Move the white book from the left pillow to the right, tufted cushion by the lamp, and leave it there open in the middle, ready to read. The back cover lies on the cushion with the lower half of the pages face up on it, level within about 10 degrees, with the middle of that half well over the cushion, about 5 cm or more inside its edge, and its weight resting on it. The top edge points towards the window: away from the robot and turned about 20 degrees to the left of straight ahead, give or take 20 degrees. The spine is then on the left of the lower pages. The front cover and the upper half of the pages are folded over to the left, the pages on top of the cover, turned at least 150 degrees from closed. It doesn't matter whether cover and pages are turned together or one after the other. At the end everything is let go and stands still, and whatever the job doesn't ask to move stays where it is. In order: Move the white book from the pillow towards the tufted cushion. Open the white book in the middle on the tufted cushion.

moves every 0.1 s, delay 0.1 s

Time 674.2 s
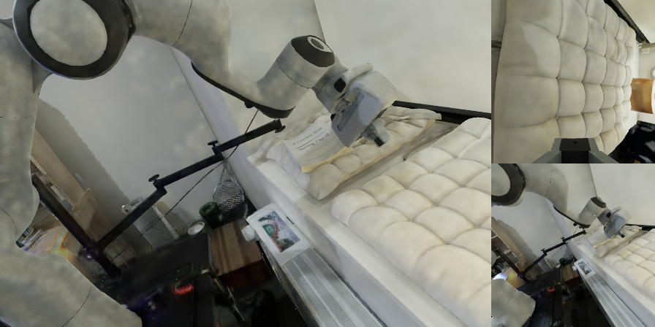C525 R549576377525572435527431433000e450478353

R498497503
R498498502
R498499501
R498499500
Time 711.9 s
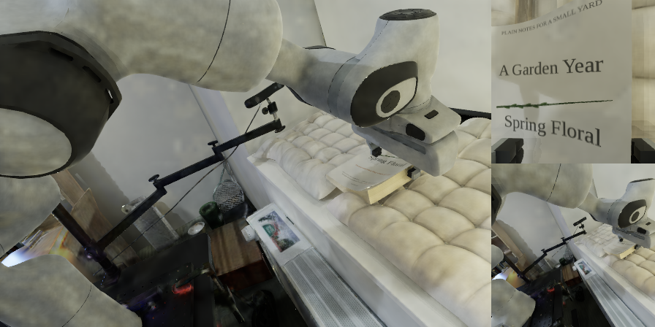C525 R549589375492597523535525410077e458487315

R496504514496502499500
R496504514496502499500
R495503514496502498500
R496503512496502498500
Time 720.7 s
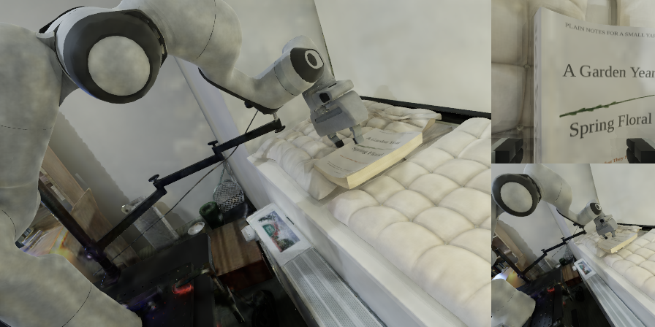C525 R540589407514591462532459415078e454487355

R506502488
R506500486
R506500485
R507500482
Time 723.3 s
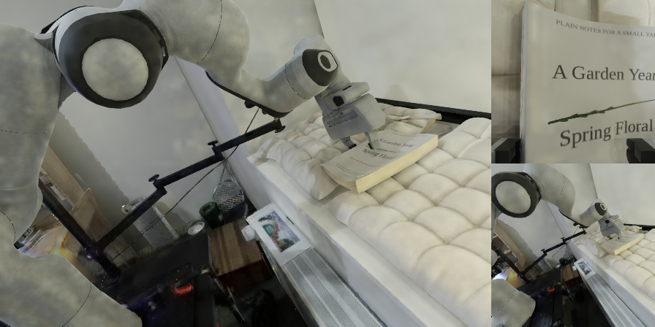C525 R545590399515592463529460413078e455488351

R500500479499497502500
R499500480499497502500
R499500481499497501500
R499500482499497501500
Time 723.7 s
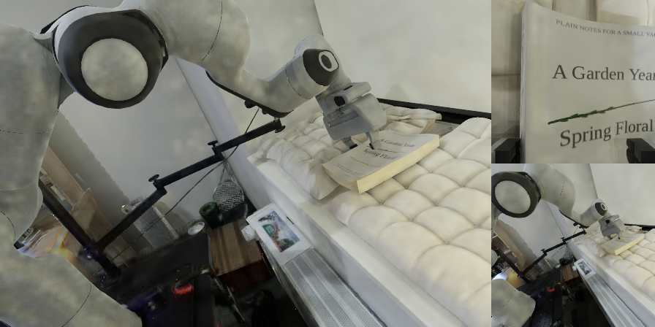C525 R545590399515591462529460413078e456488351

R499500482499497501500
R498500482499497502500
R498499482499497502500
R499500480499497502500
R500500478499497502500
R500500477499497502500
R501501475499497502500
R501501474499497501500
R501502473499497501500
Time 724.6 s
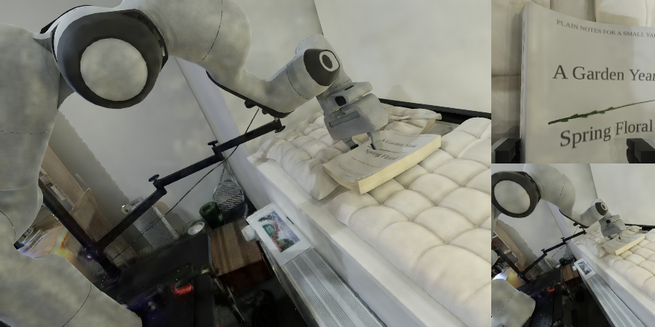C525 R546590398515591462529460413078e456488351

R500502475499497501500
R499502476499497502500
R499502477499497502500
R498502478499497502500
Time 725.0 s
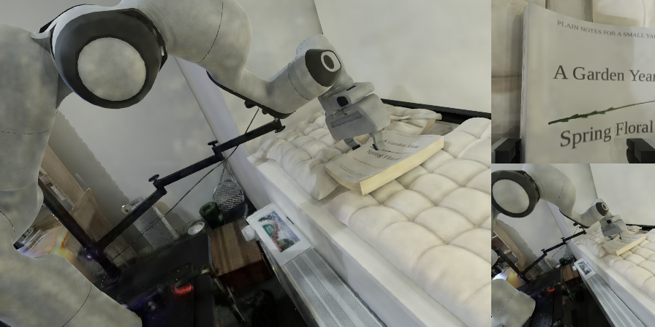C525 R547590397515592463529460413078e456487350

R498501479499498502500
R498501479499498502500
R498501480499497502500
R497501481499497502500
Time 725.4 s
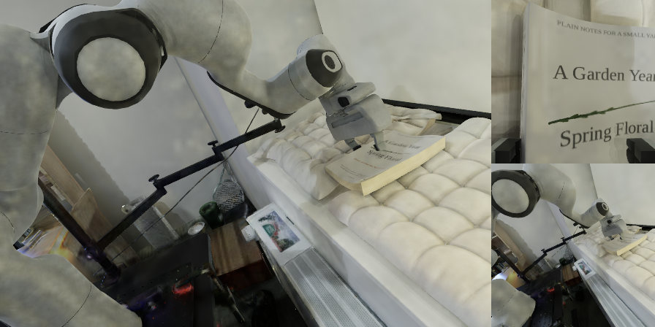C525 R547590396515592463529460413078e456487350

R497501481499497502500
R497501482499497502500
R497501482499497502500
R497501482499497502500
R497501482499497502500
R496501483
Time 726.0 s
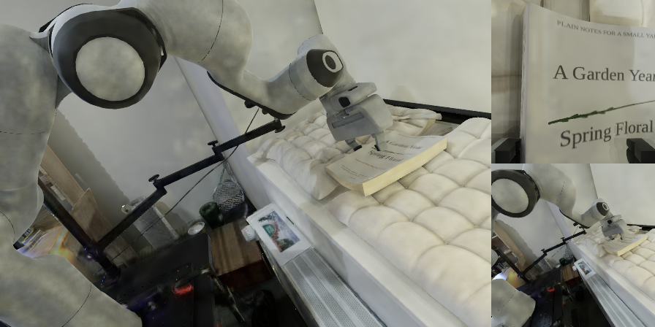C525 R547590395515592463530460413078e456487350

R496501485
R496501486
R496501487
R495501487
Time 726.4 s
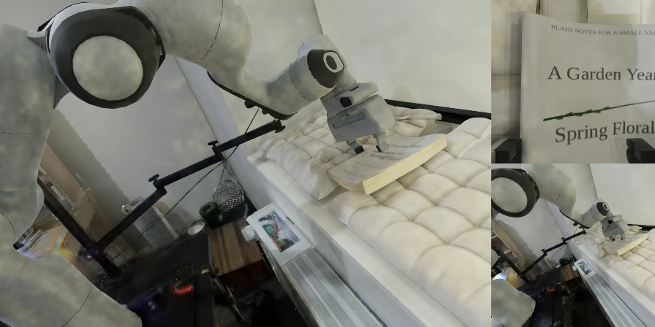C525 R547590394515592463530460414078e456487349

R495501489
R495501490
R495501490
R495501491
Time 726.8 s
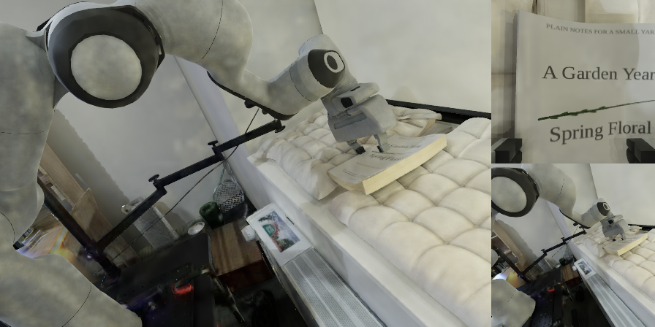C525 R547590393515591462531459414078e456487349

R495501494
R495499496
R496498497
R497498498
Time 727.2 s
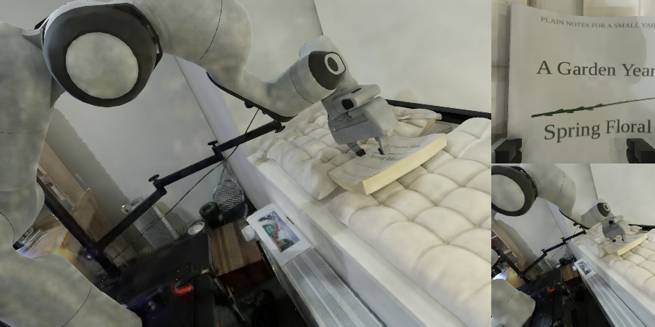C525 R547591392515591462532459414078e456486348

R497499499
R498499500
R500497502
R502495505
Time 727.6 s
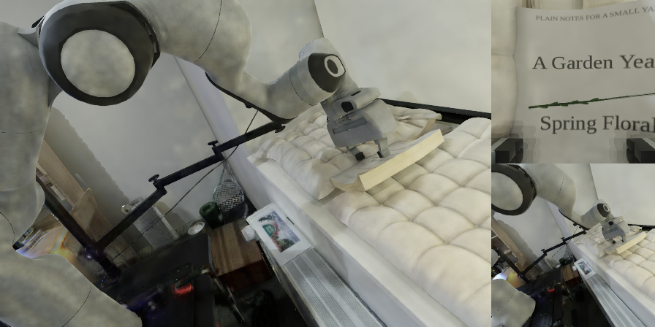C525 R545592390514591462533459415078e456485347

R503495506
R502497505
R501499505
R501500505
